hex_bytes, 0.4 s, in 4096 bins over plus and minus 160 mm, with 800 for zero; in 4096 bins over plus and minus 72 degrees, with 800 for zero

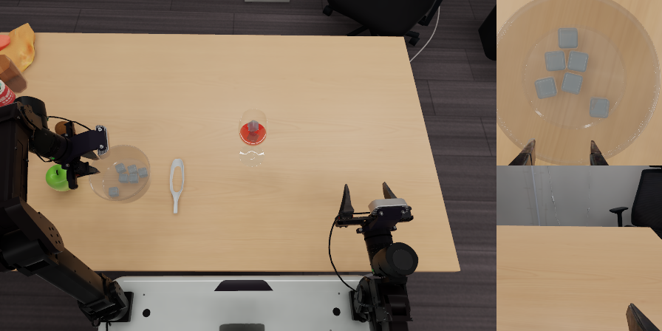R 287 744 270, -7 2 100, 100 3 7, 88. L -376 781 346, 33 94 9, 24 1 -97, 35. Camera 904, 1 91 40, 100 -1 0

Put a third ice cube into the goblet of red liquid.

80080080080080080000083080384C8117F080599B
